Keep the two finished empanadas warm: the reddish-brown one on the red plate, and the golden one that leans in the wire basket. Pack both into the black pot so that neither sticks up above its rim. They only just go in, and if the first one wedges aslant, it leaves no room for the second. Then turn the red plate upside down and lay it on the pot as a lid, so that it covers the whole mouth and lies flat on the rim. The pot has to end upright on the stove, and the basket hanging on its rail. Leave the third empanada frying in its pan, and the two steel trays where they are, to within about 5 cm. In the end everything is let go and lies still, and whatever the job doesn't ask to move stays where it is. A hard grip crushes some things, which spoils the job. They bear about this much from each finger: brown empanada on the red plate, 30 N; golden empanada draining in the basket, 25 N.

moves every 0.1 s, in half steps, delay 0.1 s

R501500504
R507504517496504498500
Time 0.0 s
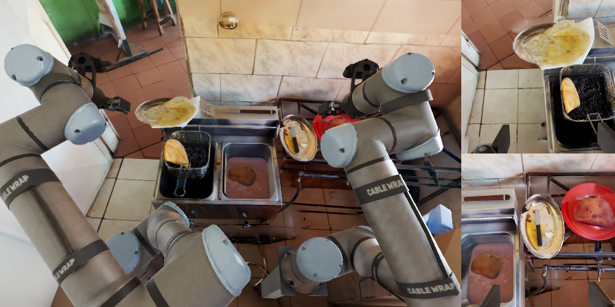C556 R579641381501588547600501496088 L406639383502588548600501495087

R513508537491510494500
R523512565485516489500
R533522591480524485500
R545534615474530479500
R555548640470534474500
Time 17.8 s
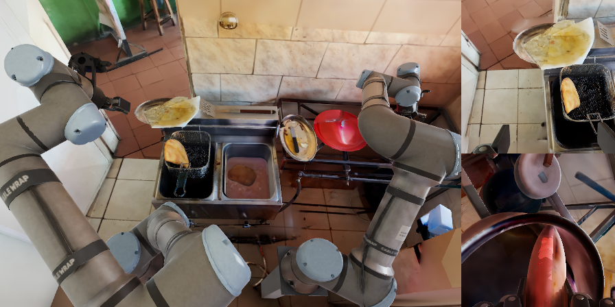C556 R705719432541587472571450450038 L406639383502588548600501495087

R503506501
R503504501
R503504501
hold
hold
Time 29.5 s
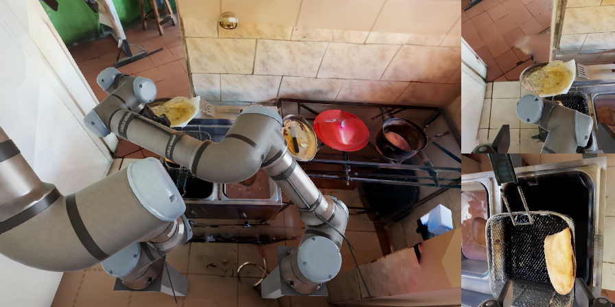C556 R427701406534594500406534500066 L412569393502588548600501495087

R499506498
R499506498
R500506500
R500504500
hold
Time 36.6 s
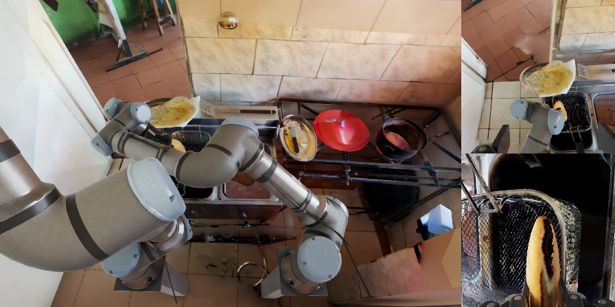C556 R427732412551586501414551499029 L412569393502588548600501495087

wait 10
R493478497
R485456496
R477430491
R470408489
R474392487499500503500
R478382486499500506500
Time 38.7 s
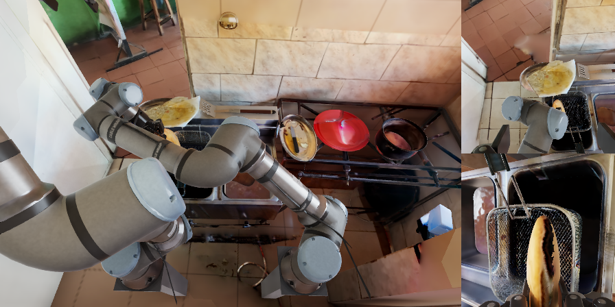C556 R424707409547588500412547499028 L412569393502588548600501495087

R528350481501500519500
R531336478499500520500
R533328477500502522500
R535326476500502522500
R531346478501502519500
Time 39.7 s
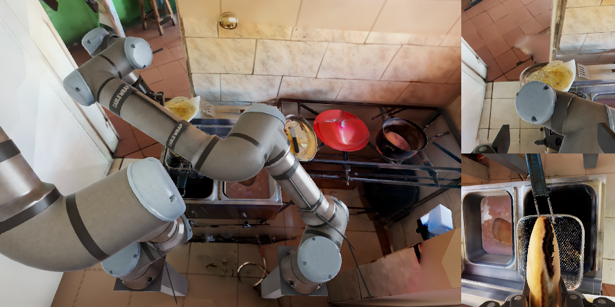C556 R431668404532595500405532500028 L412569393502588548600501495087

R503484498
R502486499
R502490499
R502492499
hold
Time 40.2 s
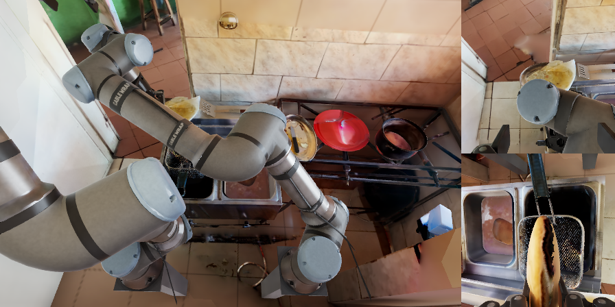C556 R432666404531595500405531500028 L412569393502588548600501495087

hold
hold
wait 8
R507502510
R525506536
R556510578501498502500
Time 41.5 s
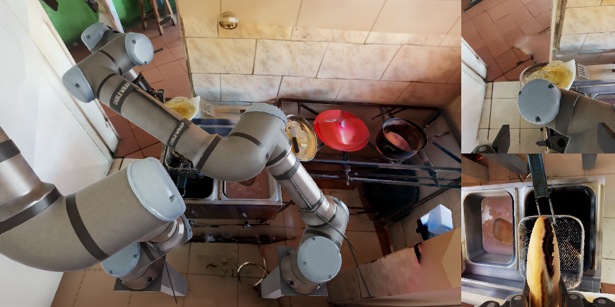C556 R432665404531595500405531500028 L412569393502588548600501495087

R599514626501498504500
R648520673502498506500
R703520715505496507500
R673516674505498507500
R719520694506496505500
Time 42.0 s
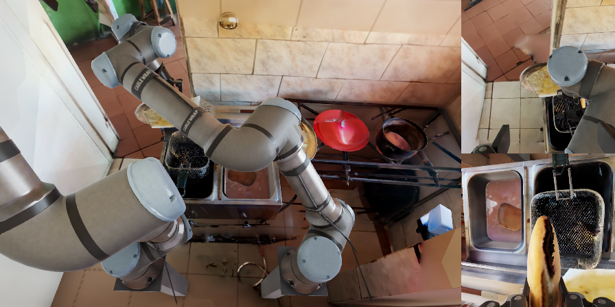C556 R448668424529596501404529499028 L412569393502588548600501495087

R668514642505498504500
R728518666506496501500
R680512624
R757518651506498498500
R704512612
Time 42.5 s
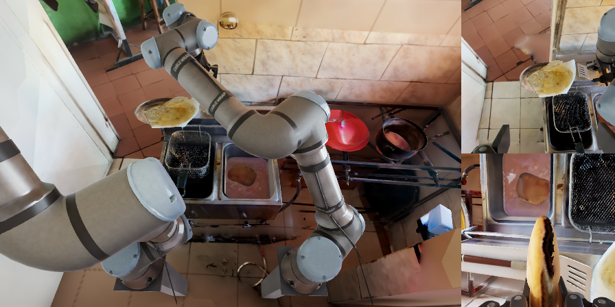C556 R477671449528596504404528498028 L412569393502588548600501495087

R786518633506498498500
R726512599
R811518609507498495500
R746512579505498497500
R832518577507498493500
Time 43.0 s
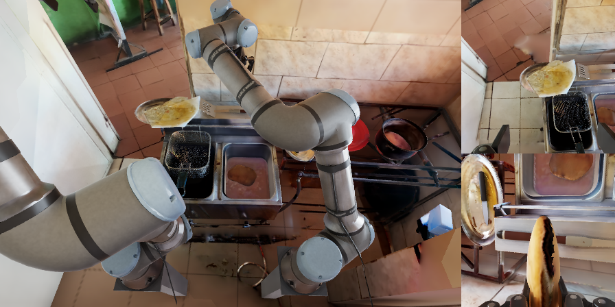C556 R510674465528596506404529498028 L412569393502588548600501495087

R760512554505498494500
R845516542505498489500
R768510527504500492500
R702506514503500493500
R770510497502500492500
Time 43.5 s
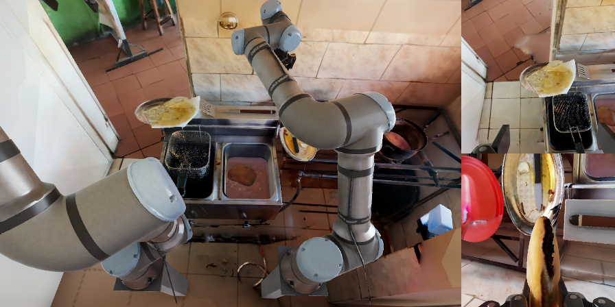C556 R559677476532594509405532498028 L412569393502588548600501495087

R710508494502500492500
R809512470501500487500
R747508471500500490500
R821510437500502486500
R748508444499502488500
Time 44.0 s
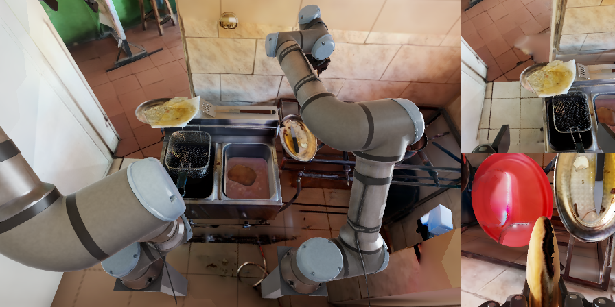C556 R596679474537593510407537498028 L412569393502588548600501495087

R806510409497502485500
R733506422498502489500
R780508388495502486500
R711504408496502488500
R746506374494504485500
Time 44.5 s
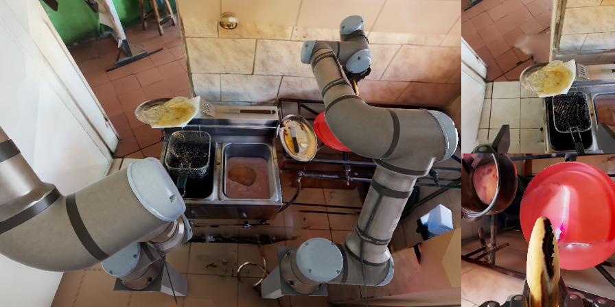C556 R637681463543590508410543499028 L412569393502588548600501495087

R684502400495502489500
R711504372494504487500
R715504354493504486500
R672502379495504489500
R665502372493504490500
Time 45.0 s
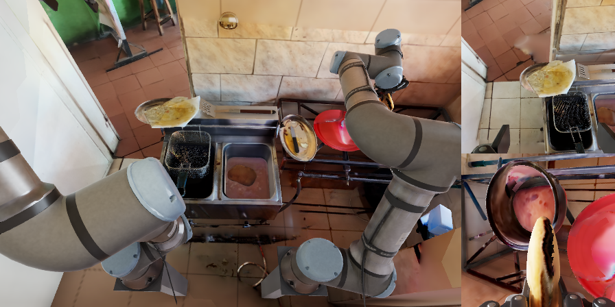C556 R669682445549587504413549499028 L412569393502588548600501495087

R639502385493504490500
R611500404494502492500
R576498431495502493500
R545498457
R523496477
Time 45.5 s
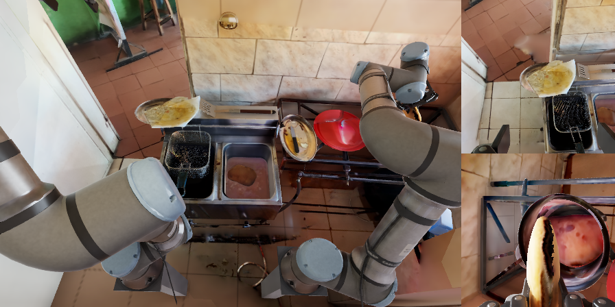C556 R689683429553585501415553499028 L412569393502588548600501495087

R512496489
R507496495
R503496498
R502496499
hold
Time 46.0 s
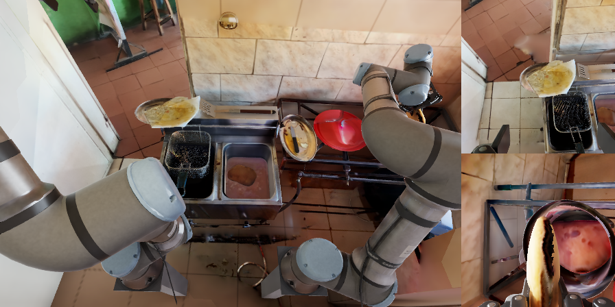C556 R691683427553585500415553499028 L412569393502588548600501495087

hold
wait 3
R503512501
R506524501501500497500
R508536502
R510546500498502494500
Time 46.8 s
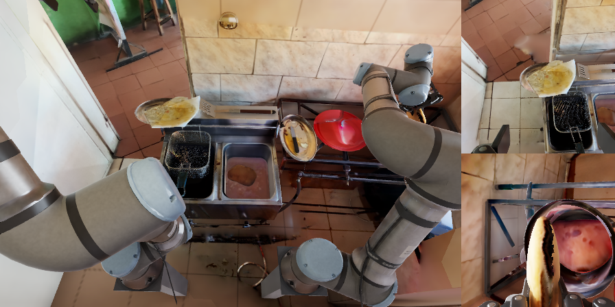C556 R691683427554584501416554499028 L412569393502588548600501495087

R510544500
R510544500498502494500
R508546502500502493500
R508550502500500493500
R508552502500500493500
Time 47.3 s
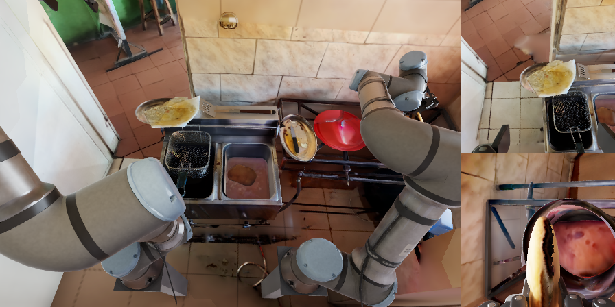C556 R693688427556583500417556499028 L412569393502588548600501495087

R508554502500500493500
R510556500499502491500
R510556500499502491500
R508546502500502493500
R506546501500502493500
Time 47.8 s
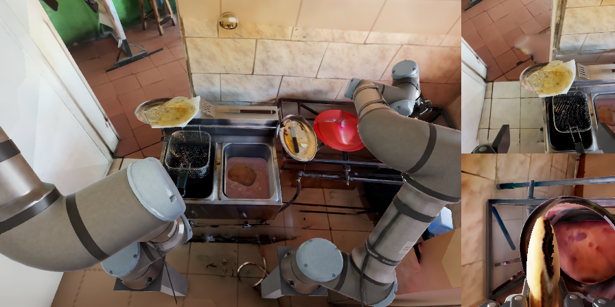C556 R694695428560580500420560500028 L412569393502588548600501495087

R506546501499500491500
R503546501499500491500
R503546501498500489500
R503544501498500489500
R501542502499500491500
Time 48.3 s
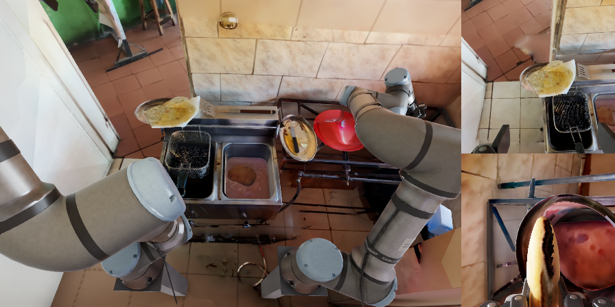C556 R695701428564577500423564500028 L412569393502588548600501495087

R501538502499500491500
R501536502500500493500
R501532502500500493500
R500530500500500493500
R500528500498500494500
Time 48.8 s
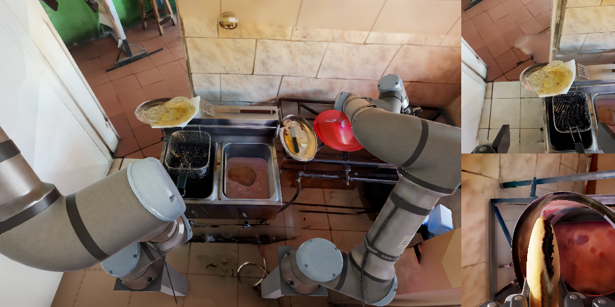C556 R696706428567574500426567500028 L412569393502588548600501495087

R500522500
R500522500
R500520500499500496500
R500520500
R499520498
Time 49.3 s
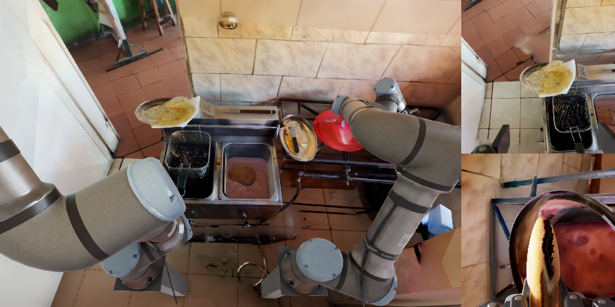C556 R696708428569572500428569500028 L412569393502588548600501495087

R497518499499500496500
R497518499
R497516499
R498516501499500496500
R500516500
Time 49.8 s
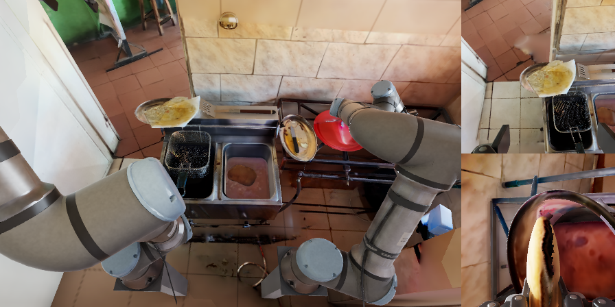C556 R696710428570571500429570500028 L412569393502588548600501495087

R500516500
R499516498
R497516499498500497500
R497514499
R497514499
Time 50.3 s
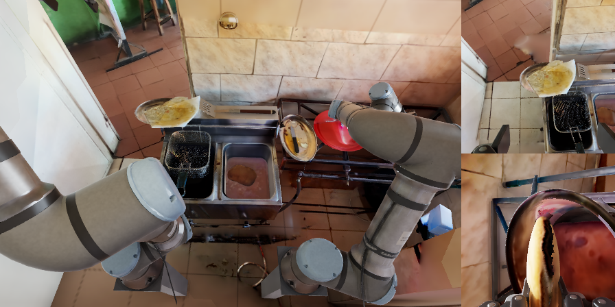C556 R696711428572570500430572501028 L412569393502588548600501495087

R498514501499500496500
R500514500
R500514500
R499512498
R499510498
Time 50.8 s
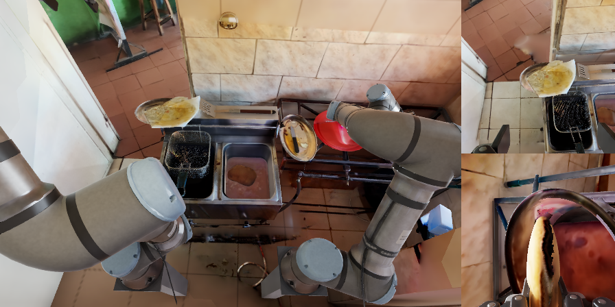C556 R696712428573568500432573500028 L412569393502588548600501495087

R497508499
R497508499
R497508499
R499506498
R500504500
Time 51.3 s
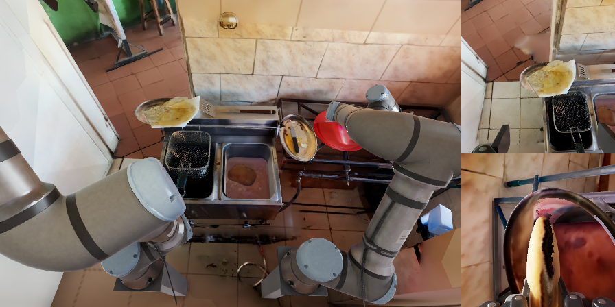C556 R695713428573568500432573500028 L412569393502588548600501495087

hold
hold
hold
hold
hold
R488490501500500500514
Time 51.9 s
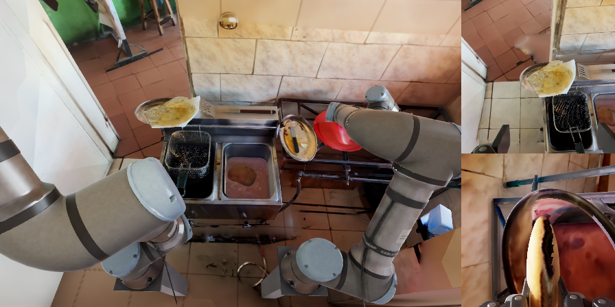C556 R695713428573568500432573500028 L412569393502588548600501495087

R478482500500500500514
R467474501500500500514
R458466499500500500514
R457460498500498500508
R458456495499496503500
